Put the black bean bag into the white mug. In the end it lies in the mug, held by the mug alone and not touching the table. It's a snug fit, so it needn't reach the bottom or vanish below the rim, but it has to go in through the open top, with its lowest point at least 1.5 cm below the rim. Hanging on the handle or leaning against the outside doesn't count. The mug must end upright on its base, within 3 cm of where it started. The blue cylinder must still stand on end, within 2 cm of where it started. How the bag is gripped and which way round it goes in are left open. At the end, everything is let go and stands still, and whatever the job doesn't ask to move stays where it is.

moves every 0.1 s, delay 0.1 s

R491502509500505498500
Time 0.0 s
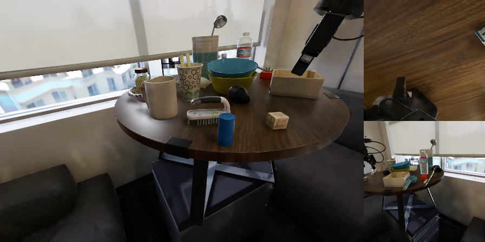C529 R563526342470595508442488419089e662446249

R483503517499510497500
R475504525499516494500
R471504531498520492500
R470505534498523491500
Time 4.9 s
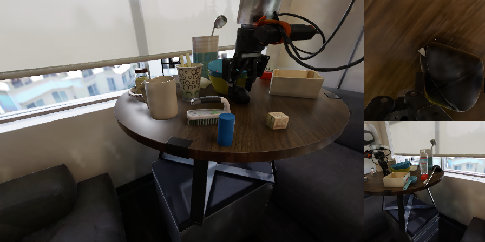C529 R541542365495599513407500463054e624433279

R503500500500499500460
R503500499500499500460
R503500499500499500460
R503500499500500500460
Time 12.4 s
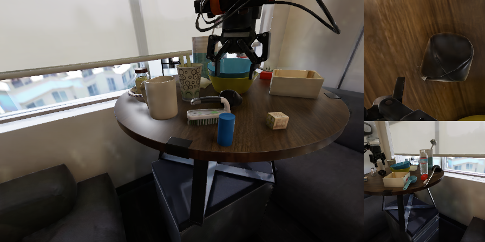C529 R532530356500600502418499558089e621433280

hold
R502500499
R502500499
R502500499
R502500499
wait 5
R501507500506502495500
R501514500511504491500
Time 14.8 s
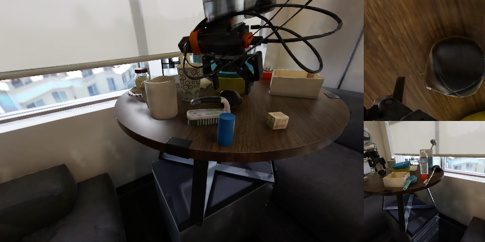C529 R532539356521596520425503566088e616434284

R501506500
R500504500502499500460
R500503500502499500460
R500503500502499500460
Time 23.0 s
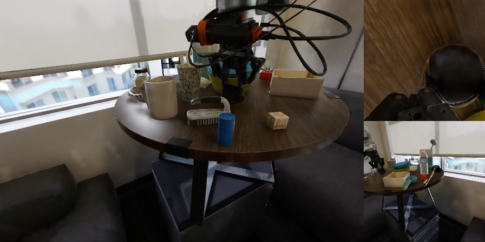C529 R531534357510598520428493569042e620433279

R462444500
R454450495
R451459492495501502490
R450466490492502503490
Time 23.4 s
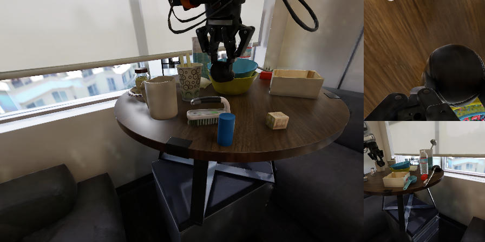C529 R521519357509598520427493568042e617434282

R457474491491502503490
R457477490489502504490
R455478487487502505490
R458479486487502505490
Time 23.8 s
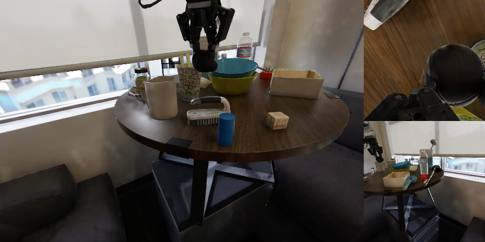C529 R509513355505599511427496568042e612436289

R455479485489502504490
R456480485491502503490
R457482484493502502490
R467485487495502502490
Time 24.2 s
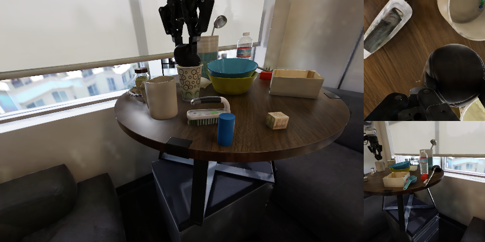C529 R498509352501600502426499568042e606438296

R472488489497503501490
R476490491498503500490
R478491492
R480491493
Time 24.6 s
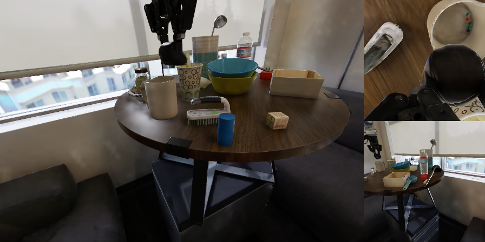C529 R491509349500600499427501568042e601441301

R483492495
R485492496
R487491496
R488491496502502499490
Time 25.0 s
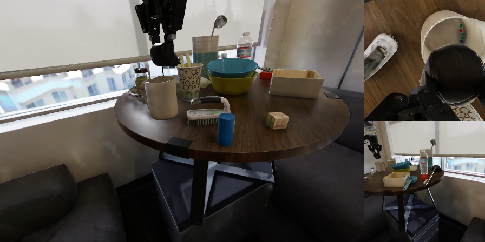C529 R487509349500600498427501568042e598443303

R488491496502502499490
R491491496502502499490
R493491496501503499490
R496491497501503499490
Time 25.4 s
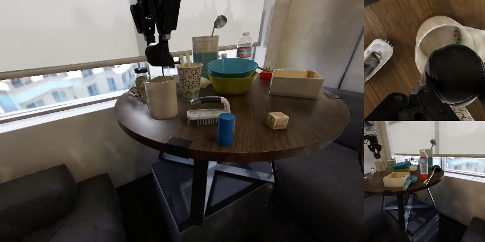C529 R484509348500600498426501568042e596444304

R498491497502503499490
R498492497502502499490
R499492496502502499490
R499493496
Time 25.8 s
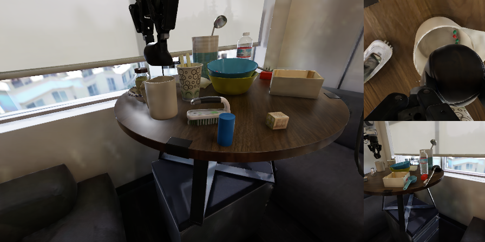C529 R484508348500600498427501568042e595445305

R499495498
R500498500
R501500502
R501501502
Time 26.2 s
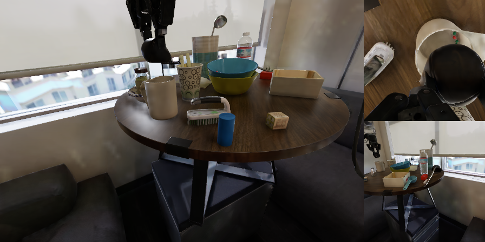C529 R483506347501600499428501569042e595445304

R501501501
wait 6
R501507501
R501514503
R501520503
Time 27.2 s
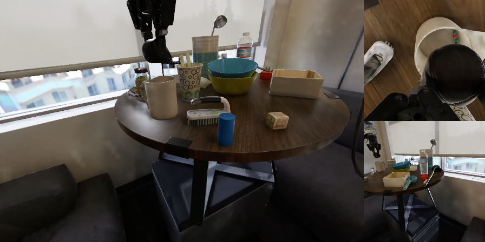C529 R484507348501600499428501569042e594445304

R500524502
R499524501
R499522501
R499521501
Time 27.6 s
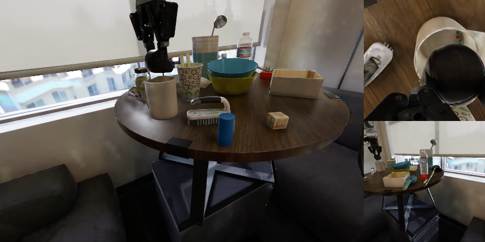C529 R484513348502600498428503570042e594445305

R500522501
R500522500
R500523500
R500522500
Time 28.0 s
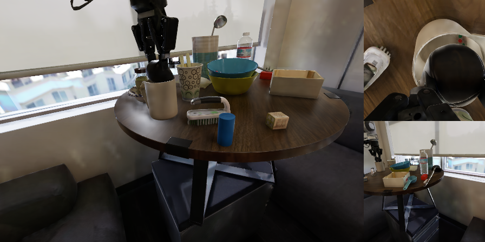C529 R484520348502600498428503569042e594446305

R500522500
R500521501
R500520501
R500514501
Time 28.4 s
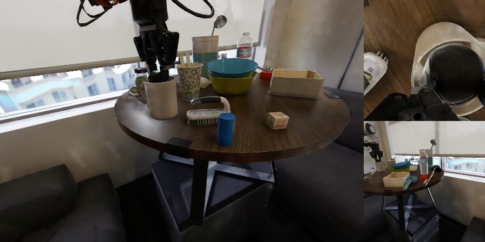C529 R484525348502600498428503569042e594446306

R500513501
R500511501
R500511501
R500512501
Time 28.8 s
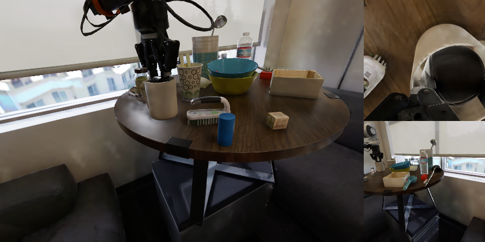C529 R484528348502600498428503569042e594446306

R500513501
R500513501
R500510501
R500506501
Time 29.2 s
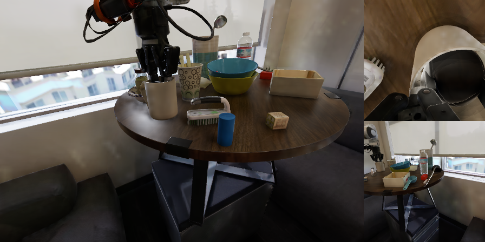C529 R484531348502600498428503569042e594446306

R500503501
R500502501
R500502501
R500502501
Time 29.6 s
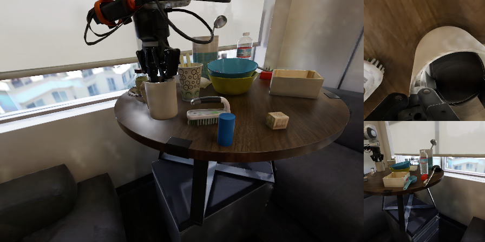C529 R483532348502600498428503569042e593446306

hold
hold
R503499500
R503498500
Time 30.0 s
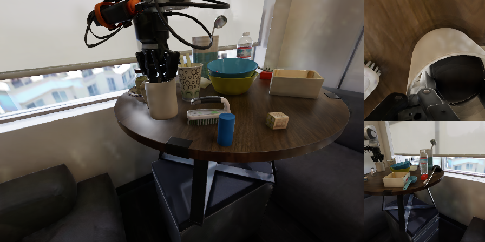C529 R483533349501600499428502569042e594446306

R503497499
R502497499
R501499499
R501500500
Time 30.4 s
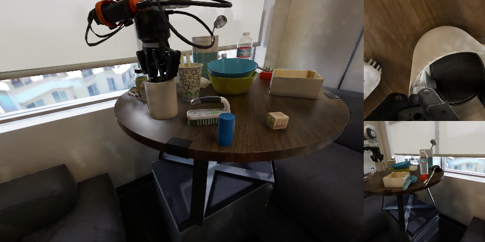C529 R484532348501600500428501569042e594446306

hold
R500501500500501500514
hold
hold
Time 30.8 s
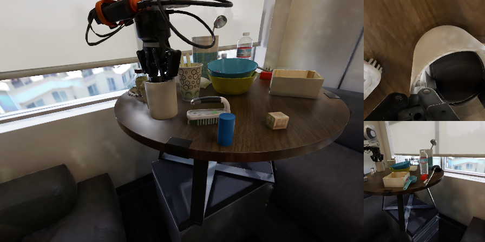C529 R484532348501600500428501569046e594445305

R500500500500500500496
hold
hold
hold
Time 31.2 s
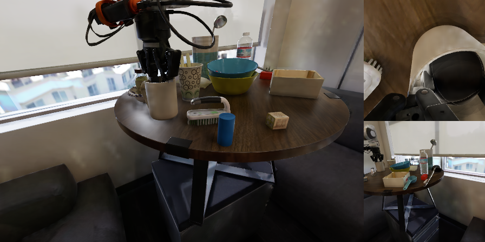C529 R484532348501600500428501569042e594445305

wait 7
R499496500
R499493500
R499487500
R499482500
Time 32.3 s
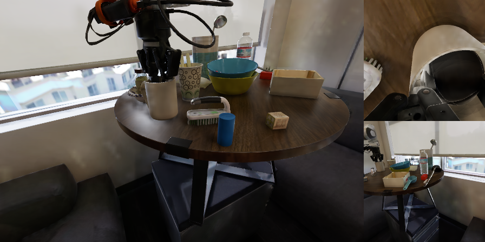C529 R484531349500600500428500569042e595445305

R500476500
R500473499
R500468498498500499540
R500465497497500499540
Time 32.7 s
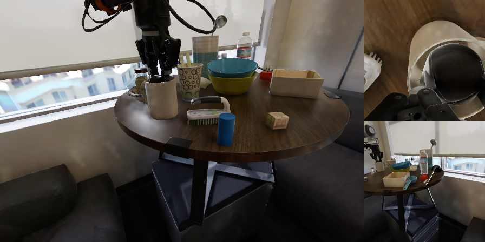C529 R484524350499600502428498570044e596444304

R499461496497499499540
R498458494497499499535
R498460494496499499525
R497463494496498499516
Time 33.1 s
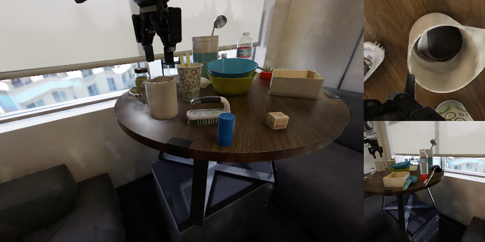C529 R484512350500600503429497570083e596443303

R497476495496498499506
R497488495496498499500
R497497495495498498500
R498501496495498498500
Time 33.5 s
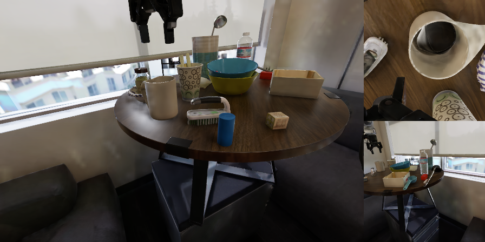C529 R484506349499600503429497570089e596443302

R497502496495498498500
R496502496496498499500
R495502498496498499500
R496502499
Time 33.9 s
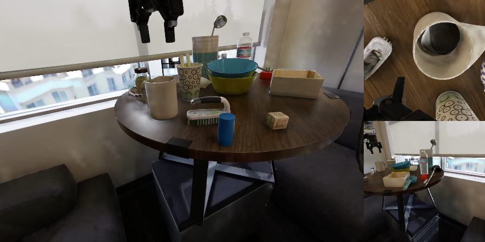C529 R484506348501600501428500570089e595444303

R497501500
hold
hold
hold
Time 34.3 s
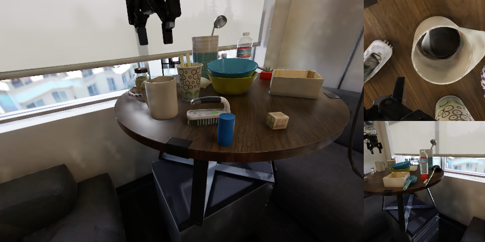C529 R483507349501600499428502569089e594445304

R502499499
R502499499
R502500500
R502500500
R502500500
R502500500
R502500500
R502500500
R502500500
R502500500
R502500500
R502500500
R502500499
R502500499
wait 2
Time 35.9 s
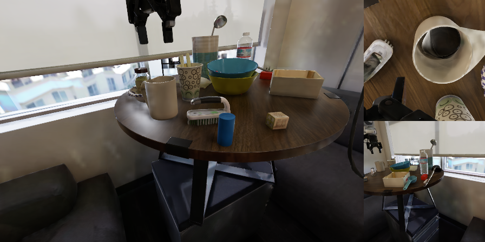C529 R484506348501600499428501569089e594445304

done
